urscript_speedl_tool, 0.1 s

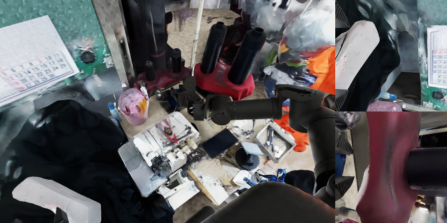R 47 652 580, -36 40 84, 92 0 40, 37. L -339 508 23, -26 29 92, 96 1 27, 94. Camera 699, 0 83 55, 100 0 0

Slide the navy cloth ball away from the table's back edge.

speedl(in_tool([-0.020, 0.002, -0.033, 0.04, -0.09, -0.05]), a=5) # right
rq_move(157) # right
speedl(in_tool([0.000, 0.000, 0.000, 0.00, 0.00, 0.00]), a=5) # left
rq_move(0) # left
